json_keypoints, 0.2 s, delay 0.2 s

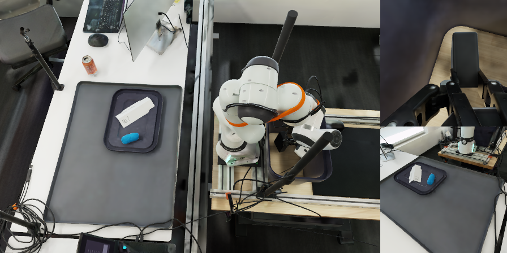R 27 -278 109, 36 27 -89, 30 -94 -16, 27. Camera -618 160 1478, 45 3 -89, 7 -100 0
{"arm": {"points": [-16.4, -310.2, 216.1, 20.3, -256.3, 112.7, 34.4, -300.3, 105.3]}}

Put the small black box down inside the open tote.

{"arm": {"points": [-22.8, -316.6, 206.2, 16.0, -277.6, 99.1, 22.0, -296.5, 96.3]}}
